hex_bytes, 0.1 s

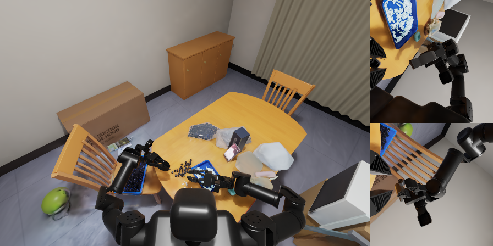R 16 929 398, -98 1 21, 15 -66 73, 22. L -122 938 450, 88 15 -45, -36 -42 -84, 15. Camera 1109, -1 75 67, 100 1 0

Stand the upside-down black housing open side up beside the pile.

7887F27F18526CA8D6C757537BB7DD8516A1886E88
